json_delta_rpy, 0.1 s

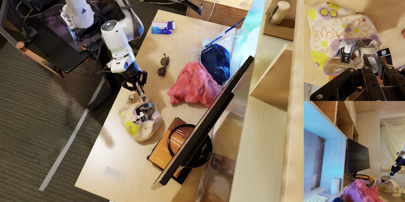R 662 -169 167, 51 -8 -86, 27 96 8, 17. Camera 1074 -530 1138, -31 33 -89, 74 67 -1

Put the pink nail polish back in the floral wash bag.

{"arm": {"position": {"x": 1.6, "y": -2.6, "z": -2.5}, "rotation": {"roll": -0.1, "pitch": -0.2, "yaw": 0.1}, "grip": 0.09}}
